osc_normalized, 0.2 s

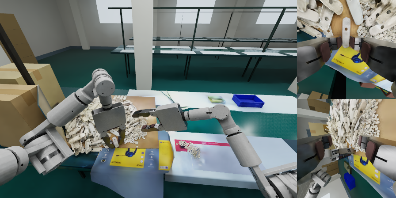R 611 56 120, 33 82 -46, -17 -43 -89, 101. L 531 197 12, -1 0 -100, 47 -88 -1, 39. Base. Camera 57 -1 662, 83 0 -55, 0 -100 0

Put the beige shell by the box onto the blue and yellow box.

[0.000, 0.000, 0.000, 0.000, 0.000, 0.000, -1.00, 0.005, 0.000, -0.004, 0.000, 0.000, 0.000, 0.34, 0.000, 0.000, 0.000]
